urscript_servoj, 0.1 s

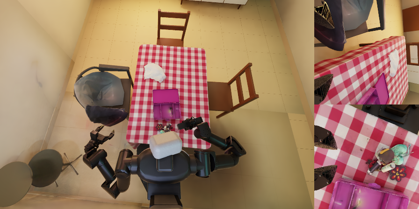R joints -12 -66 31 -149 29 47 89, 287 -215 160, 5 15 -99, 95 29 9, 33. L joints 32 8 60 -140 1 45 -77, 273 442 204, 75 -32 -57, -38 -92 1, 92. Camera 74 45 1368, 33 -1 -94, -1 -100 1
servoj([-0.2129, -1.1528, 0.5436, -2.5938, 0.5028, 0.8197, 1.5620]) # right
rq_move(164) # right
servoj([0.5599, 0.1396, 1.0399, -2.4356, 0.0124, 0.7916, -1.3364]) # left
rq_move(0) # left

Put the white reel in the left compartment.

servoj([-0.6430, -0.8865, 1.0274, -2.3939, 0.7296, 0.5158, 1.7896]) # right
rq_move(166) # right
